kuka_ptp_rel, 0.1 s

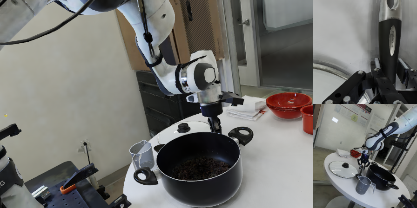R joints -8 58 9 -91 -23 141 -123, 636 -20 22, -10 -11 -99, -65 -75 15, 26. Camera 93 -501 469, 52 79 -32, 76 -60 -23

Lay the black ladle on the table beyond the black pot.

PTP_REL {A1 -0.35, A2 -2.26, A3 0.50, A4 -0.70, A5 0.39, A6 -1.55, A7 -0.40}
GRIP(0.0)
